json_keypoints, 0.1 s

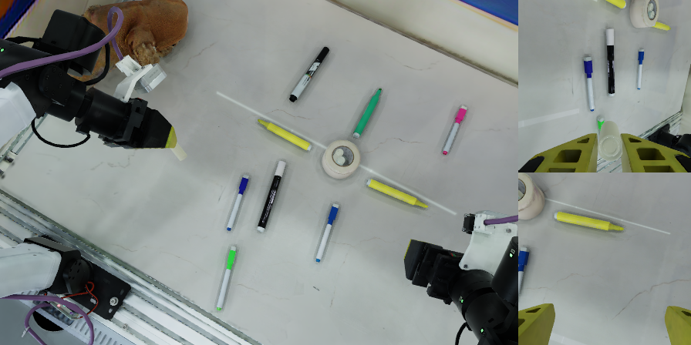R 325 -221 158, 52 18 -84, 28 -96 -3, 75. L 270 234 173, 23 -68 -70, 11 -69 71, 14. Camera 148 2 758, 24 13 -96, 48 -88 0
{"right": {"points": [262.5, -242.5, 258.9, 311.2, -176.1, 159.7, 337.9, -266.8, 157.1]}, "left": {"points": [242.7, 315.4, 256.9, 272.2, 222.4, 185.1, 268.5, 245.7, 161.2]}}

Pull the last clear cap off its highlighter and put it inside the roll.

{"right": {"points": [252.6, -247.4, 267.7, 306.1, -185.2, 168.1, 328.3, -277.5, 167.7]}, "left": {"points": [242.7, 315.4, 257.1, 271.5, 227.1, 180.4, 269.4, 241.0, 166.2]}}
